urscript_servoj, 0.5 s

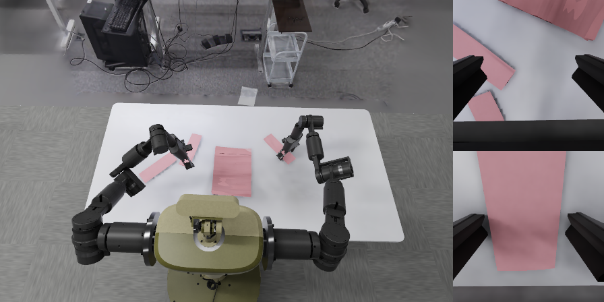R joints -29 74 59 -32 36 89 -38, 568 -385 1, -1 1 -100, 64 -77 -2, 76. L joints -134 -91 140 -106 -42 111 -2, 439 138 167, 11 -28 -95, -93 -37 0, 78. Camera -142 -41 1379, 46 0 -89, 4 -100 2
servoj([-0.5040, 1.2854, 1.0221, -0.5632, 0.6271, 1.5477, -0.6671]) # right
rq_move(5) # right
servoj([-2.3376, -1.5796, 2.4413, -1.8445, -0.7266, 1.9453, -0.0367]) # left
rq_move(0) # left

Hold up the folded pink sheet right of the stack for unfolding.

servoj([-0.4988, 1.2888, 1.0253, -0.5518, 0.6208, 1.5421, -0.6794]) # right
rq_move(31) # right
